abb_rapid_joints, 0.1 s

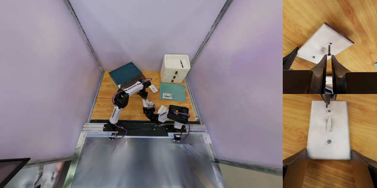R joints 73 100 24 45 52 25, 218 -31 27, 91 27 -32, 29 -96 1, 70. L joints -41 127 109 -73 1 -95, 300 -4 65, -3 1 -100, 81 -58 -3, 5. Camera -158 25 954, 50 1 -86, 2 -100 0
T_ROB_R: MoveAbsJ [72.6,100.4,23.6,44.9,52.0,25.5], vmax, fine, tool0;
T_ROB_R: g_MoveTo 69.5;
T_ROB_L: MoveAbsJ [-41.1,127.4,109.4,-73.3,0.5,-95.4], vmax, fine, tool0;
T_ROB_L: g_MoveTo 5.2;

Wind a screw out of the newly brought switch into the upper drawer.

T_ROB_R: g_MoveTo 56.0;
T_ROB_L: MoveAbsJ [-41.3,126.2,109.2,-73.3,0.2,-95.6], vmax, fine, tool0;
T_ROB_L: g_MoveTo 0.0;
